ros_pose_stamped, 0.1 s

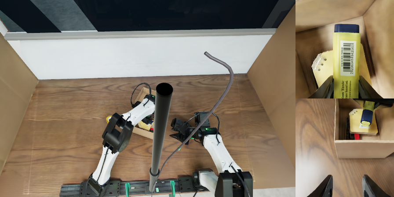R 238 -134 145, 32 68 -66, 92 -40 3, 34. L 364 11 85, 21 24 -95, 79 -61 2, 24. Camera -119 28 1008, 56 -4 -83, -5 -100 1
right_pose: {position: {x: 0.2378, y: -0.1343, z: 0.1450}, orientation: {x: -0.759, y: -0.504, z: -0.353, w: 0.215}}
right_gripper: {position: 0.0345}
left_pose: {position: {x: 0.3639, y: 0.0113, z: 0.0855}, orientation: {x: -0.885, y: -0.436, z: -0.151, w: 0.060}}
left_gripper: {position: 0.0245}

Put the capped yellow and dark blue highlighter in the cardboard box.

right_pose: {position: {x: 0.2378, y: -0.1341, z: 0.1451}, orientation: {x: -0.758, y: -0.504, z: -0.354, w: 0.215}}
right_gripper: {position: 0.0335}
left_pose: {position: {x: 0.3610, y: 0.0108, z: 0.0637}, orientation: {x: -0.884, y: -0.434, z: -0.155, w: 0.078}}
left_gripper: {position: 0.0072}
